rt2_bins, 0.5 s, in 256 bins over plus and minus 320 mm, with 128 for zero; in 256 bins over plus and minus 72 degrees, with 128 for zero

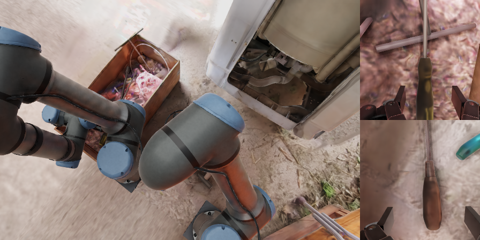R 224 146 102, 4 11 -99, 25 -96 -10, 88. L 56 448 133, 23 -23 -94, 18 -94 28, 61. Camera 76 1 1232, 20 15 -97, 60 -80 0

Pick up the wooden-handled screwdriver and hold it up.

0 114 122 117 125 130 129 0 128 128 128 128 128 128 79
